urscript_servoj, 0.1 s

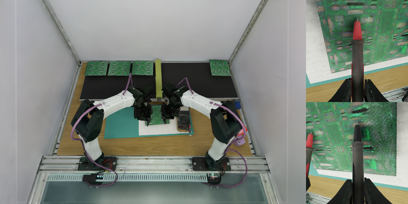R joints 36 101 70 -51 -19 43, 244 -57 81, -9 34 -94, -11 -94 -33, 12. L joints -40 103 74 -54 19 -47, 233 35 82, -12 -33 -94, 12 -94 31, 12. Camera -164 7 950, 51 0 -86, 0 -100 0
servoj([0.6348, 1.7562, 1.2218, -0.8914, -0.3282, 0.7511]) # right
rq_move(220) # right
servoj([-0.7031, 1.8005, 1.2928, -0.9388, 0.3240, -0.8273]) # left
rq_move(221) # left

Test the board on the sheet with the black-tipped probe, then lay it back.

servoj([0.6342, 1.7647, 1.2280, -0.9152, -0.3286, 0.7506]) # right
rq_move(255) # right
servoj([-0.7080, 1.8026, 1.2988, -0.9295, 0.3013, -0.8268]) # left
rq_move(255) # left
